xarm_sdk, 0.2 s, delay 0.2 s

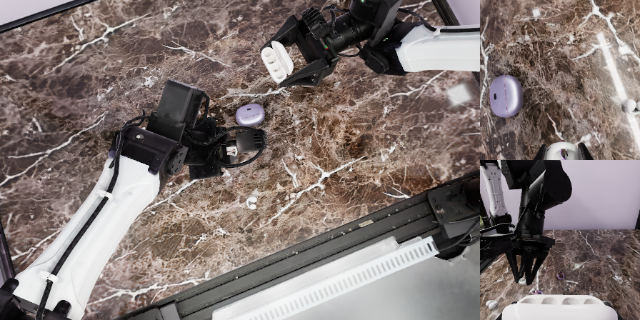R 359 -71 189, -9 100 -3, 100 8 -3, 69. L 263 54 99, -8 -55 -83, -96 25 -8, 26. Camera 126 91 766, 17 -7 -98, -37 -93 0
right.set_servo_cartesian([358.6, -71.3, 189.2, -134.3, -87.6, 49.2])
right.set_gripper_position(613)
left.set_servo_cartesian([262.8, 54.4, 98.9, -174.4, -33.5, -107.8])
left.set_gripper_position(231)

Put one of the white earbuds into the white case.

right.set_servo_cartesian([360.3, -73.4, 189.5, -136.0, -87.8, 51.3])
right.set_gripper_position(573)
left.set_servo_cartesian([290.8, 36.3, 160.2, -167.6, -58.4, -109.2])
left.set_gripper_position(205)
